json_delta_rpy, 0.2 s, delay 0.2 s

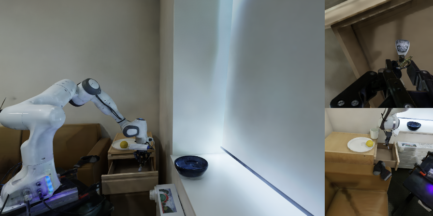R 621 -21 148, 0 -1 -100, -39 92 -1, 30. Camera -199 -850 737, 78 61 -14, 61 -79 0

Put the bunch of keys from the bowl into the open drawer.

{"arm": {"position": {"x": -0.4, "y": -0.4, "z": -14.6}, "grip": 0.00}}
